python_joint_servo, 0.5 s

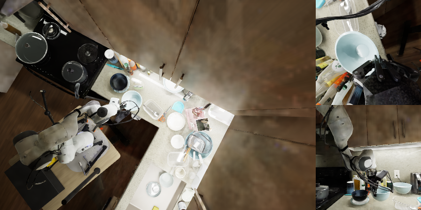R joints -28 -4 26 -148 7 160 -94, 504 -29 288, 26 -2 -97, -97 4 -26, 7. Camera 692 -266 1555, 4 4 -100, 76 -65 0
arm.servo_j([-0.497, -0.075, 0.454, -2.586, 0.118, 2.787, -1.649])
arm.gripper.move(0.007)

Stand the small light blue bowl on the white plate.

arm.servo_j([-0.532, -0.081, 0.421, -2.490, 0.127, 2.687, -1.682])
arm.gripper.move(0.000)
